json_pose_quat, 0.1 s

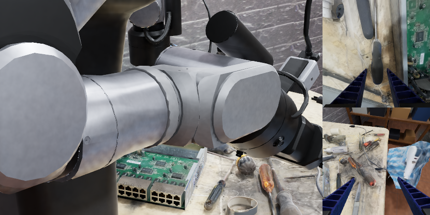R 248 -226 177, 81 11 -57, 16 -99 4, 103. L 308 213 31, 3 -8 -100, -92 -39 0, 48. Camera -301 -571 544, 57 70 -42, 78 -63 0
{"right": {"position": [0.248, -0.226, 0.177], "rotation": [0.020, -0.882, -0.082, -0.464], "gripper": 0.103}, "left": {"position": [0.308, 0.213, 0.031], "rotation": [0.025, 0.833, -0.552, 0.037], "gripper": 0.048}}

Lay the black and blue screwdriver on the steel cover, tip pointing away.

{"left": {"position": [0.308, 0.213, 0.015], "rotation": [0.025, 0.835, -0.548, 0.037], "gripper": 0.040}}
